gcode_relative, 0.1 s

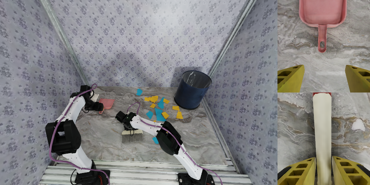R 317 93 17, 33 -1 -94, 11 -99 4, 23. L 399 362 136, 32 -5 -95, -4 -100 4, 61. Camera -65 9 831, 68 4 -73, 4 -100 -2

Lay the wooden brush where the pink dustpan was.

T1 G91 G1 X0.3 Y0.4 Z0.0 A0.0 B0.0 C0.0 S12.5
T2 G91 G1 X0.0 Y0.0 Z0.0 A0.0 B0.0 C-0.1 S62.1
